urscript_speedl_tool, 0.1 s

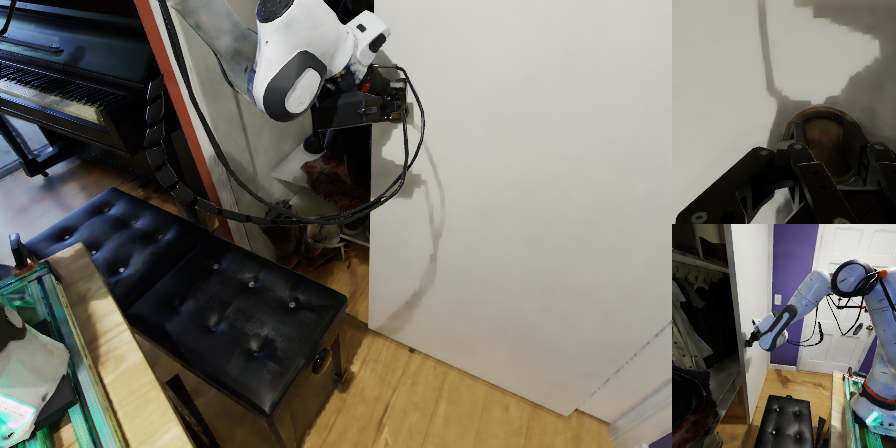R 99 373 711, 54 71 45, -82 34 45, 33. Camera 548, -4 70 72, 100 5 0

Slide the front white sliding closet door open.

speedl(in_tool([-0.026, 0.133, -0.029, -0.13, -0.05, 0.12]), a=5)
rq_move(161)
